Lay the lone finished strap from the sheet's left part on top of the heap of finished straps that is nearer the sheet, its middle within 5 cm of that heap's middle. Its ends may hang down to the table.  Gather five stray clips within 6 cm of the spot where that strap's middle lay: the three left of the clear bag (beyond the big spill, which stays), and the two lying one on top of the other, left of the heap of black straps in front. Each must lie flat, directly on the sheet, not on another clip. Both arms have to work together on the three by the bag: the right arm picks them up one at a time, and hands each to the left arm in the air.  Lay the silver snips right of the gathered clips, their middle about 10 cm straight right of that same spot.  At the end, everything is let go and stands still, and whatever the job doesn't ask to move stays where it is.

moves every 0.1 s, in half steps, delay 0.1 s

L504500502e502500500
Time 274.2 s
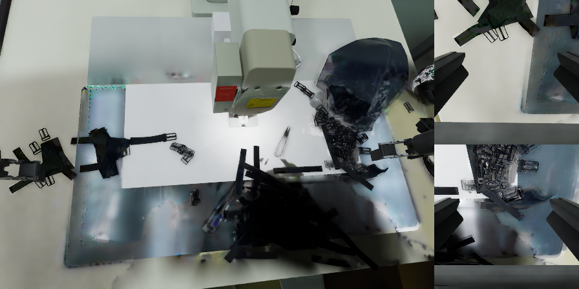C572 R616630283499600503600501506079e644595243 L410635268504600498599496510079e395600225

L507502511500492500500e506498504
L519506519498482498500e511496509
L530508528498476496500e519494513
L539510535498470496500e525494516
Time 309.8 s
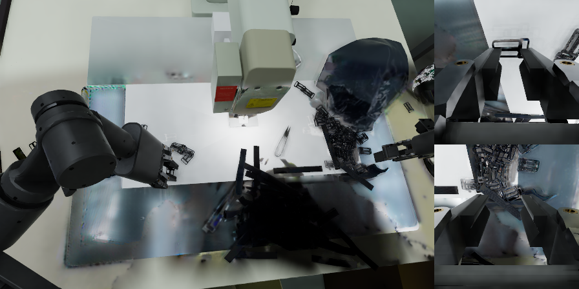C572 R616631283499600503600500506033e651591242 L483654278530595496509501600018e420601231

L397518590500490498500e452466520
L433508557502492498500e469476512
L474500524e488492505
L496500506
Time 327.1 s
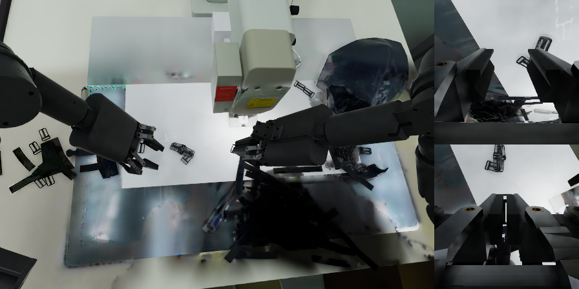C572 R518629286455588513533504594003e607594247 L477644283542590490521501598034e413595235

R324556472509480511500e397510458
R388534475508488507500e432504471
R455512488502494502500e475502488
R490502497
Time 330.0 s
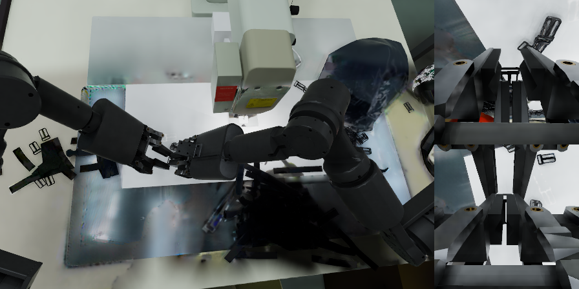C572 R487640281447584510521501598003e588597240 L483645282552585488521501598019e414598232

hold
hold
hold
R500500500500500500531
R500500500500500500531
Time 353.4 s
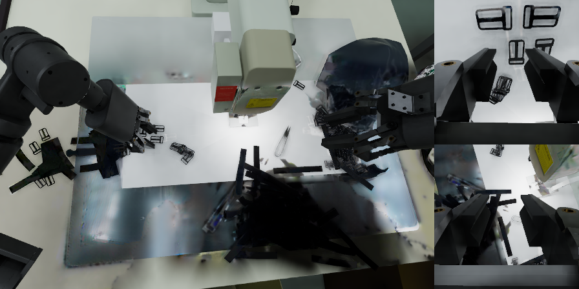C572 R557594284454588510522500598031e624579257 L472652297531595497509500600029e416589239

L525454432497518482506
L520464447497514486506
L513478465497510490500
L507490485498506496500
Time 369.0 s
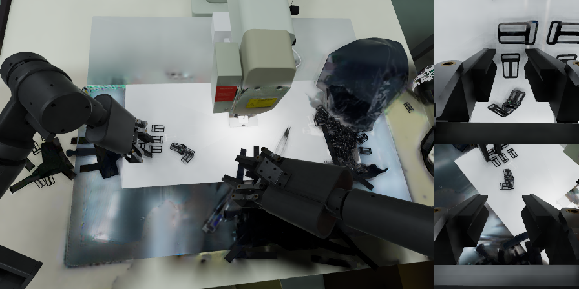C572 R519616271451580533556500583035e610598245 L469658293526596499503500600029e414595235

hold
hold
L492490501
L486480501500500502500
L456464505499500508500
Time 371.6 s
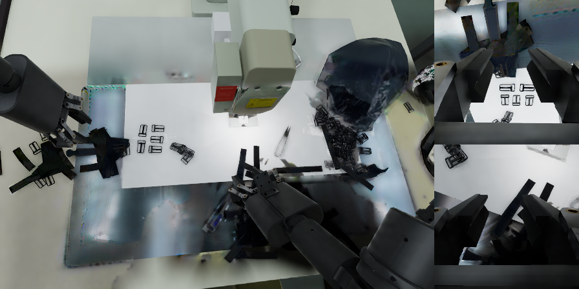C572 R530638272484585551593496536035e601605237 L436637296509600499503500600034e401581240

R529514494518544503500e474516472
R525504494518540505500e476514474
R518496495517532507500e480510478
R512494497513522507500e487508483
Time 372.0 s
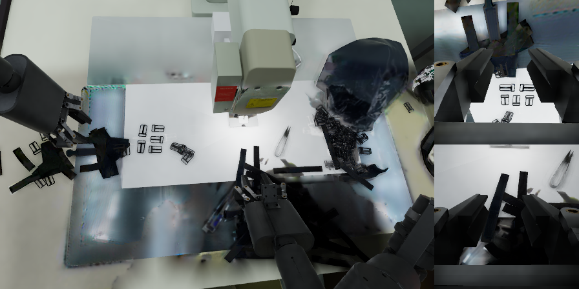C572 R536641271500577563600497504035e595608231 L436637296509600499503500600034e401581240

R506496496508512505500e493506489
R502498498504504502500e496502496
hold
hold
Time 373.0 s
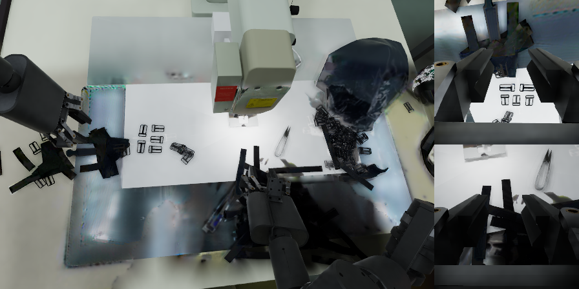C572 R543645280512574566598500482035e596609230 L436637296509600499503500600034e401581240

R624550630504550498500e537494521
R592534583504534498500e525496514
R538512533502512498500e510498505
R506502506
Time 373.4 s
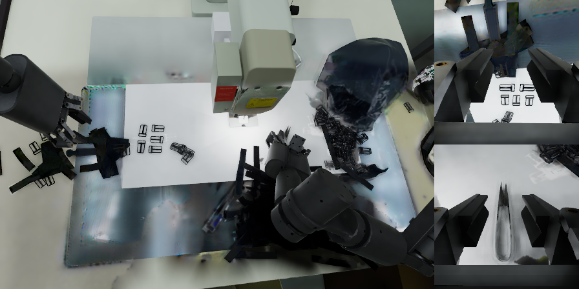C572 R564653302533571562589499454035e602608233 L436637296509600499503500600034e401581240

hold
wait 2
R500510502e502502498
R500532506e502506494
R500536506e503508492
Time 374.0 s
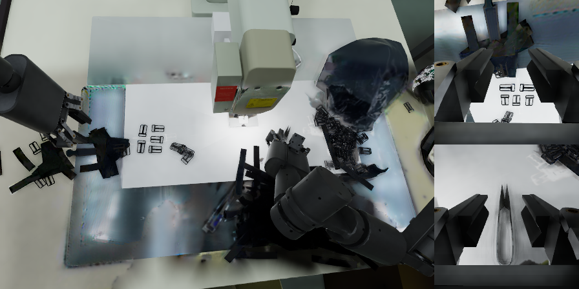C572 R564654303533571562589500454035e602608233 L436637296509600499503500600034e401581240

R502518500e502504496
R500504500
hold
hold
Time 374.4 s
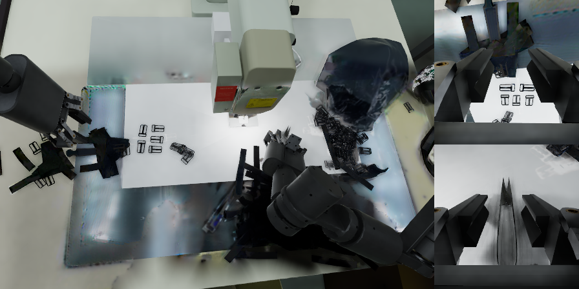C572 R564658304533571562589500454035e603609233 L436637296509600499503500600034e401581240

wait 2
R500500500500500500495
R500500500500500500495
R500500500500500500495
R500500500500500500492
R500500500500500500495
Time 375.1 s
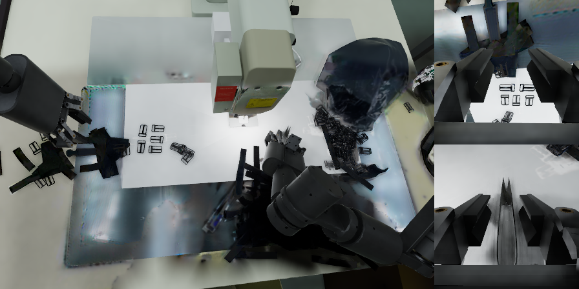C572 R564658304533571562589500454029e603609233 L436637296509600499503500600034e401581240

R500500500500500500492
R500500498500500500492
R500500500500500500495
R500500500500500500492
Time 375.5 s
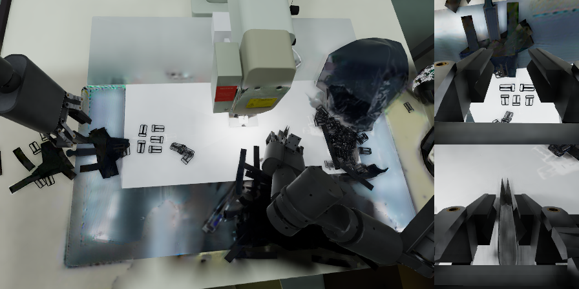C572 R564658304532571563589500454017e603609233 L436637296509600499503500600034e401581240

R500500500500500500493
R500500500500500500495
R500500500500500500494
R500500500500500500495
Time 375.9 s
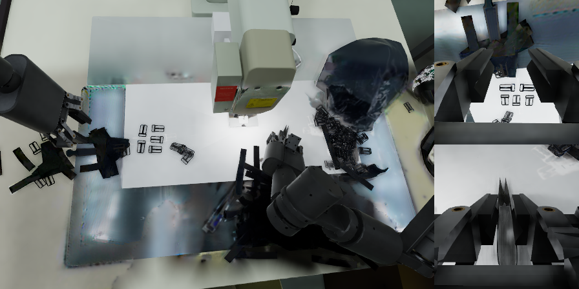C572 R564658304532571563589500454014e603609233 L436637296509600499503500600034e401581240

R500500500500500500495
R500490500500500500506
R500480500
R485464493502494500500
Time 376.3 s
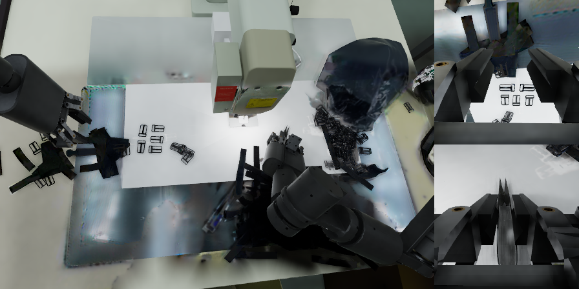C572 R564657303533571562589500454014e602609233 L436637296509600499503500600034e401581240

R471452486504488498500
R448448474504478498500
R429446464506472498500
R421446462508470499500
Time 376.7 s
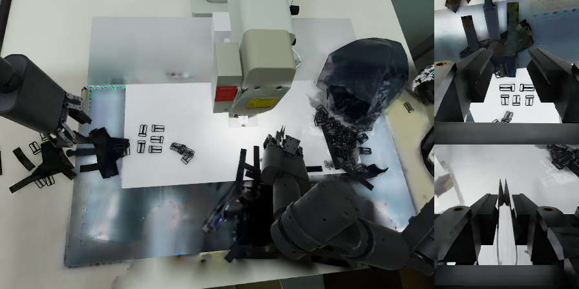C572 R556647299526569567594500465014e601607234 L436637296509600499503500600034e401581240

R421446462508468497500
R440458471506476498500
R458470479506484500500
R479486488504492500500
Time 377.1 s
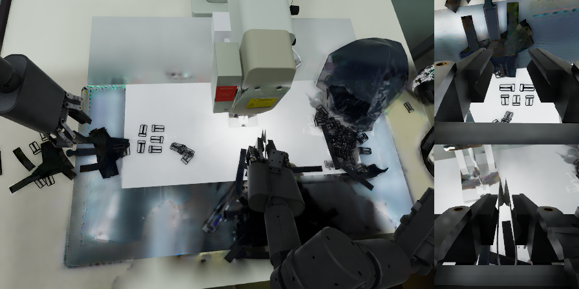C572 R542638292512565575599500483014e596605235 L436637296509600499503500600034e401581240

R494496498
hold
hold
R494502502498496498500e502498502
R479512508496488496500e502498504
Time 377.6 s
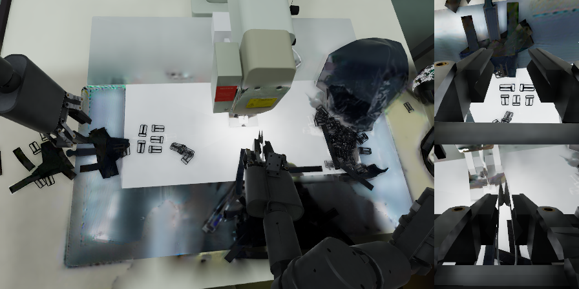C572 R540637292511565576599500486014e596605235 L436637296509600499503500600034e401581240

R459524517494478494500e504496504
R440534523493470491500e506494506
R428542527491462491500e505492510
R418548526488458493500e507492511
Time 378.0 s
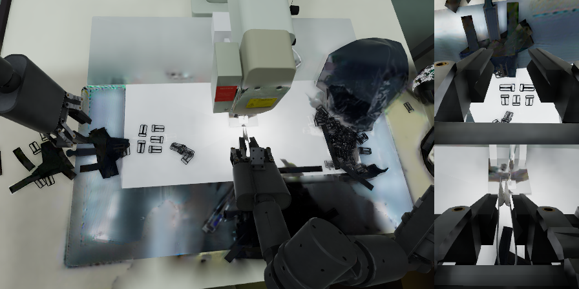C572 R530642295500568574600494505014e597604236 L436637296509600499503500600034e401581240

R412552523490458495500e505490512
R410548519490456497500e505490512
R414542519492458501500e507490513
R420532520494464506500e509490513
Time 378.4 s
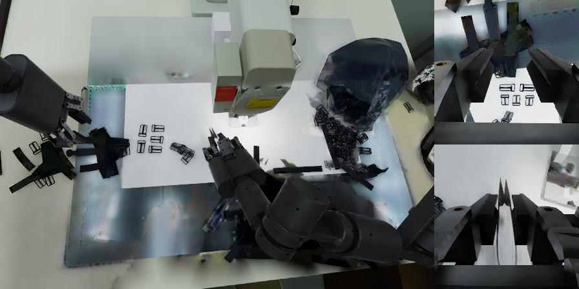C572 R511653300480573565592492538014e598602238 L436637296509600499503500600034e401581240

R428522519497468508500e507490511
R438512517499472510500e509492509
R453508516499478510500e507494509
R465502515499486508500e504494506
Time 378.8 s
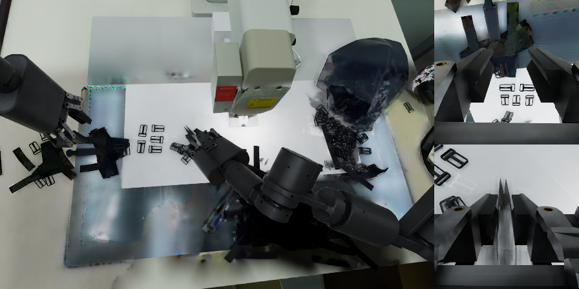C572 R497657303461573557581498559014e599600241 L436637296509600499503500600034e401581240

R481498511500494506500e502496504
R494498504e502498502
hold
hold
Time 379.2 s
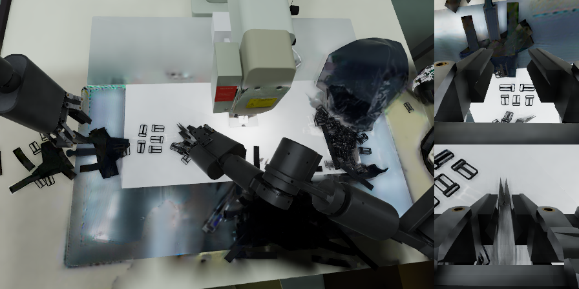C572 R493657305456571555578501562014e600599241 L436637296509600499503500600034e401581240

hold
hold
R500500500500500500514
R500500500500500500511
R500500500500500500509
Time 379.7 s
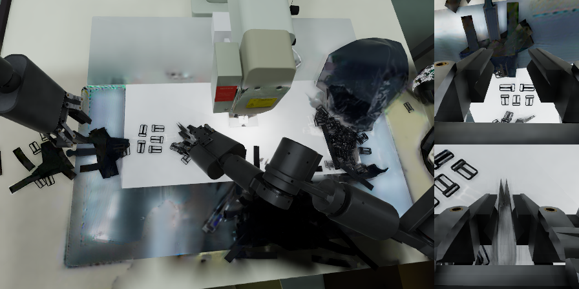C572 R493657305456571555578501562019e600599241 L436637296509600499503500600034e401581240

hold
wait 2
R500490498
R502480496
R518464477
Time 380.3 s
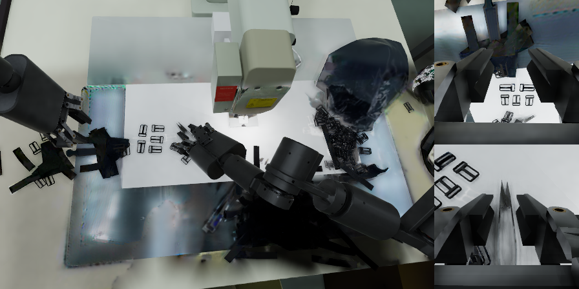C572 R493656305456571555578500562024e601599242 L436637297509600499503500600034e401581240

R533452460
R546446449
R553446440
R555448438
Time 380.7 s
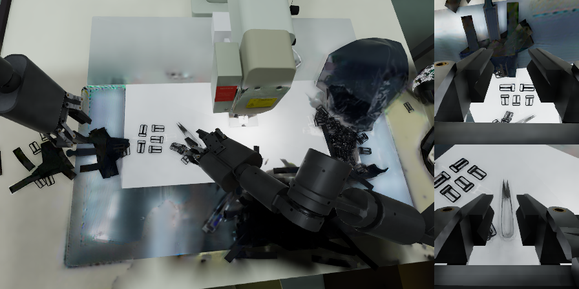C572 R500645296456571555578501562024e607599243 L436637297509600499503500600034e401581240

R553448438
R542460453
R529472468
R515486483
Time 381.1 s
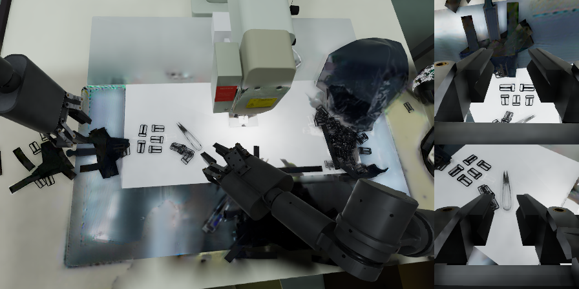C572 R509635285456571555578501562024e614598245 L436637297509600499503500600034e401581240

R504496496e503490508
Re501490508
hold
hold
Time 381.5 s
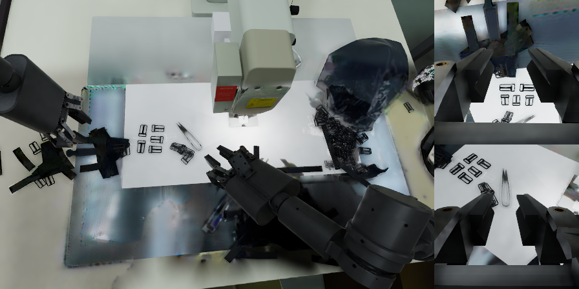C572 R511634284456571555578500562024e615596246 L436637297509600499503500600034e401581240

hold
hold
hold
hold
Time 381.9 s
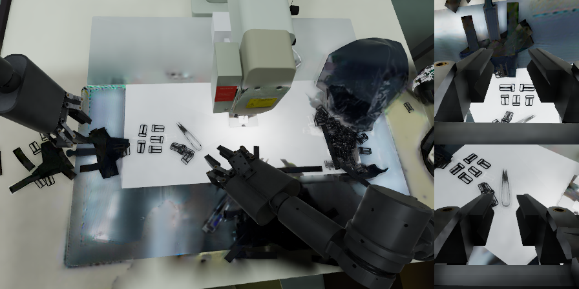C572 R511634284456571555578500562024e615596246 L436637297509600499503500600034e401581240

hold
hold
hold
hold
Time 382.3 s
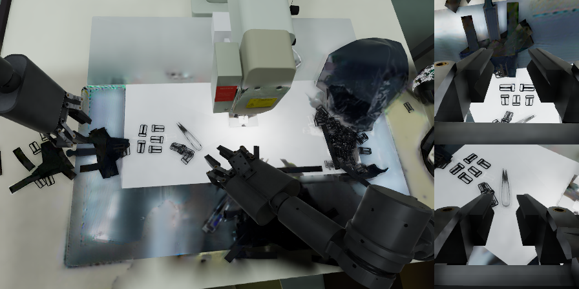C572 R511634284456571555578500562024e615596246 L436637297509600499503500600034e401581240

hold
hold
hold
hold
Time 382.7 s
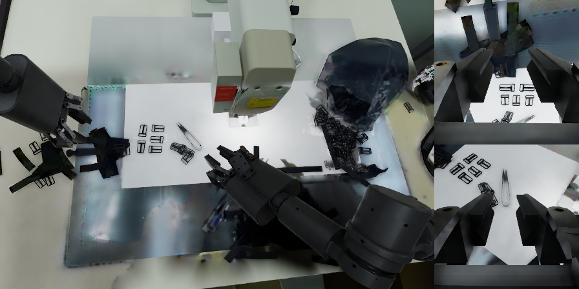C572 R511634284456571555578500562024e615596246 L436637297509600499503500600034e401581240

done
